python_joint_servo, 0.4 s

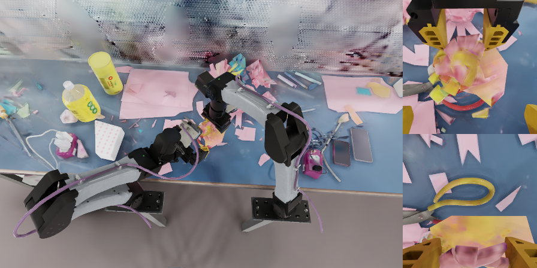R joints 41 116 97 -70 -1 84, 293 -13 97, 1 3 -100, -68 -73 -2, 49. L joints -47 53 18 5 -3 -1, 212 56 115, 63 -60 -50, -69 -72 0, 93. Camera -158 22 876, 46 2 -89, 6 -100 1
right.servo_j([0.712, 2.017, 1.694, -1.230, -0.015, 1.460])
right.gripper.move(0.049)
left.servo_j([-0.816, 0.922, 0.306, 0.089, -0.044, -0.023])
left.gripper.move(0.093)

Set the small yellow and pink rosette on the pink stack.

right.servo_j([0.721, 2.021, 1.717, -1.275, -0.006, 1.475])
right.gripper.move(0.045)
left.servo_j([-0.827, 0.911, 0.301, 0.141, -0.065, -0.037])
